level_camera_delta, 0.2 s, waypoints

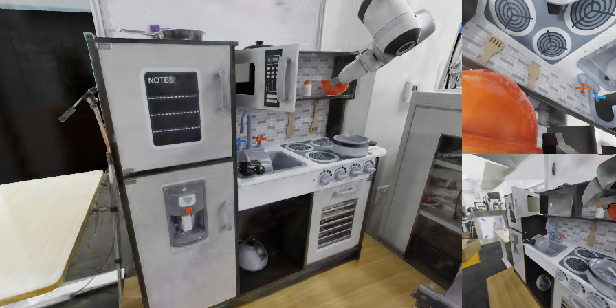R 372 28 852, -66 58 48, -49 16 -86, 8. Camera 290, -1 33 95, 100 3 0

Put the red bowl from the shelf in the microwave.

R507493438500499501494
